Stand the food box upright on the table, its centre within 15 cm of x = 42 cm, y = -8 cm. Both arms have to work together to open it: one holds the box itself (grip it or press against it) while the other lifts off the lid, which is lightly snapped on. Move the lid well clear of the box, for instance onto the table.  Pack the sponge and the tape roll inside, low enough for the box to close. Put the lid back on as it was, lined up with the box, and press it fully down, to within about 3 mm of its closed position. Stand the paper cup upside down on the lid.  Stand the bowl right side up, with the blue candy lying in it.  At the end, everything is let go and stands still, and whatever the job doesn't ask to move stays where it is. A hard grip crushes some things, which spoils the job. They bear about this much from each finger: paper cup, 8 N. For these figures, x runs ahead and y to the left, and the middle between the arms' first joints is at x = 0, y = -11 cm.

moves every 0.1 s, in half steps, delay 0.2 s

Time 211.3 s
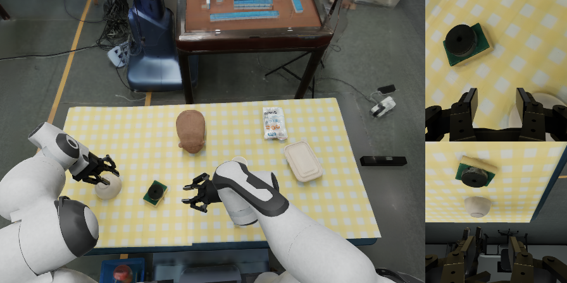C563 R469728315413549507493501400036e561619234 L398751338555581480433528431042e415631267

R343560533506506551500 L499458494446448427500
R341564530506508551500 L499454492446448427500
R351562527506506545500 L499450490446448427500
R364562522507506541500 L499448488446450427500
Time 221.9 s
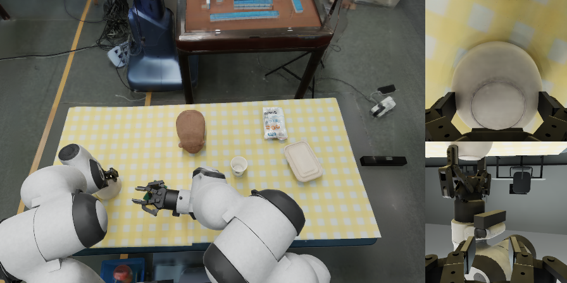C563 R426740319401501514486500401036e520632267 L380776340498600499408498460085e419631270

L500508500
L500508500
L500508500
L500508500
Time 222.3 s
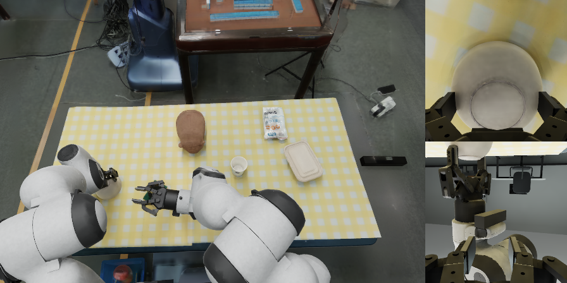C563 R426740319401501514486500401036e520632267 L380776341499600500408499460085e419631270

L500512500
L500518500
L500518500
L502518500
L502518498
L502518498
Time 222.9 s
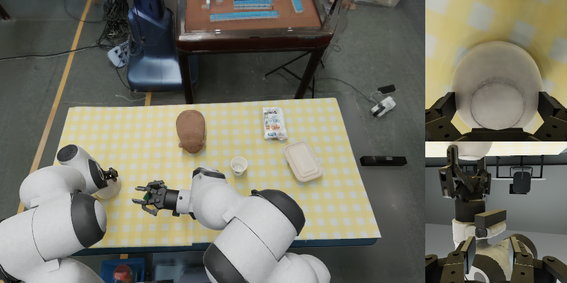C563 R426740319401501514486500401036e520632267 L380776341499600500408500460085e419631270

L502518498
L502518498
L502518498
L502518498
L502518498
L502518498
L502520498498502500460
L502522498498502500460
L502522498498502500460
L502524496498502500460
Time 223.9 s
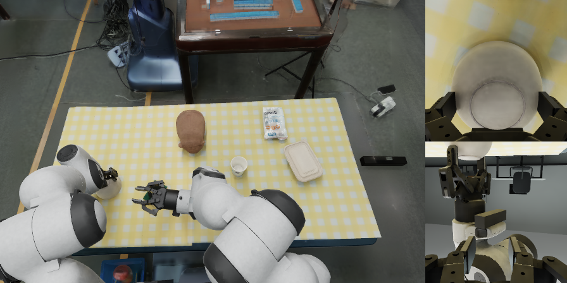C563 R426740319401501514486500401036e520632267 L380776341499600501408500460083e419631270

L502524496498502500460
L502524496498502500460
L502524496
L502524496
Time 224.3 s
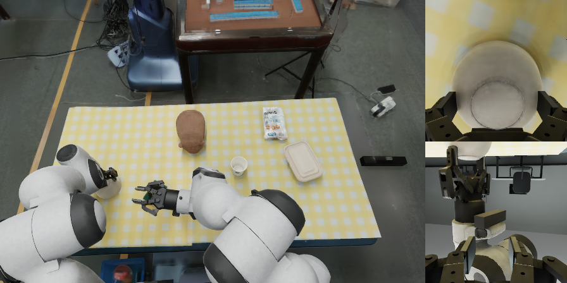C563 R426740319401501514486500401036e520632267 L379776341500600501408500460082e419631269

L502524496
L502524496
L502524496
L502524496
L502524496
L502524496
L502524496
L502524496
L502512496
L502500496
L502488498
L502476498
L502478496
L502478496
L503478494
L503480494
L503480492
L503480492
L503480492
L503482492
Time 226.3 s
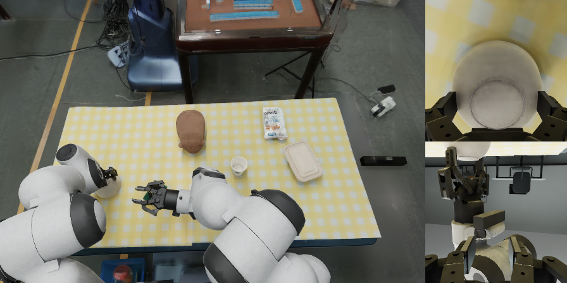C563 R426740319401501514486500401036e520632267 L379775342499600501408500461082e419631269

L503486494
L504492496
L504500496
L504504496
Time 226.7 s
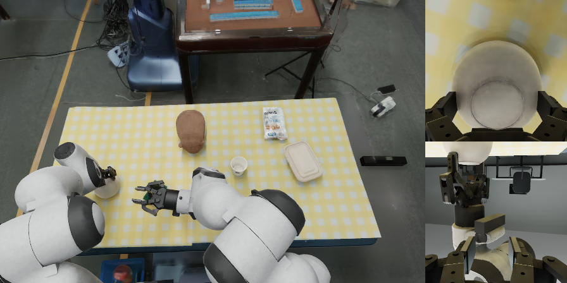C563 R426740319401501514486500401036e520632267 L379772341500600500408500461082e419630267

L502506496
L500506496
L500504496
L498504498
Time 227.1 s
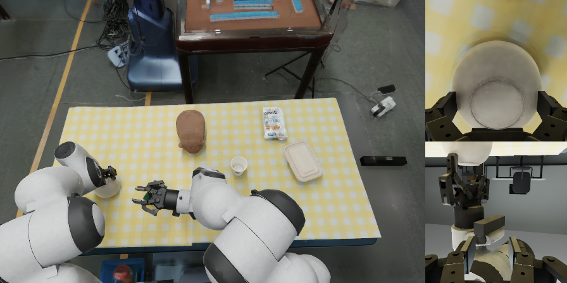C563 R426740319401501514486500401036e520632267 L380772341500600500408500461082e419630267

hold
hold
hold
hold
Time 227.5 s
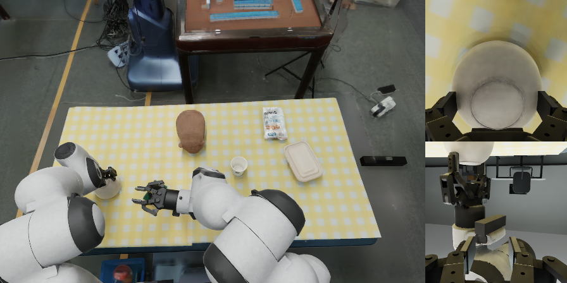C563 R426740319401501514486500401036e520632267 L380773341500600500408500461082e419630267

hold
hold
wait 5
L500470500
L502438500
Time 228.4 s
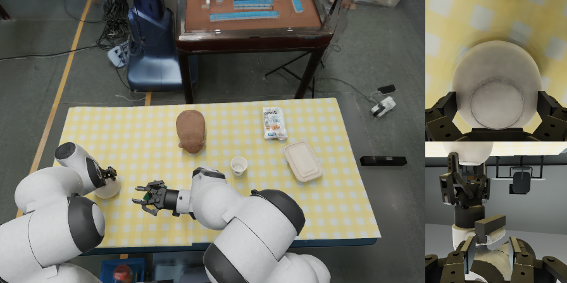C563 R426740319401501514486500401036e520632267 L380773341500600500408500461082e419629267

L512406495498498496490
L527380490497496492490
L533390485484482473490
L534410483472470453490
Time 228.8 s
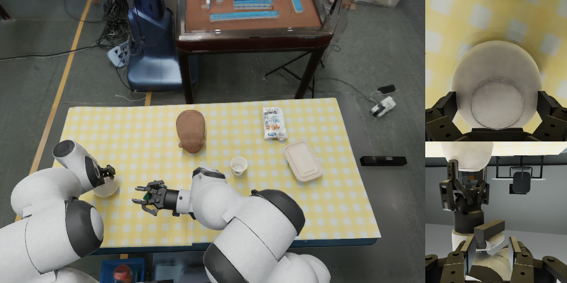C563 R426740319401501514486500401036e520632267 L380765341499600500408499461082e419628263

L531434485463460439490
L526452496460454430490
L526466504460454428490
L527474510458454426490
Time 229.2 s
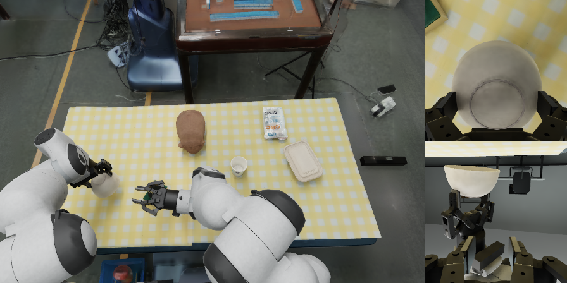C563 R426740319401501514486500401036e520632267 L385753336524596487418513444082e418626259

L531480517458454426490
L534478519458454426490
L534476521460454424490
L536470521460454424490
